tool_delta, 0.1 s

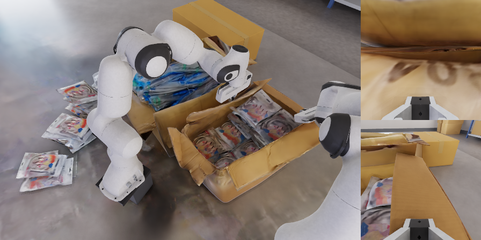R 621 890 765, -32 64 70, 91 0 41, 0. L 258 849 815, 4 100 -6, 79 1 61, 0. Camera 1257, 0 78 62, 100 0 0

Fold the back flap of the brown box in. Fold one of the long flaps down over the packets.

R475483514498494502500 L472502531500500500500
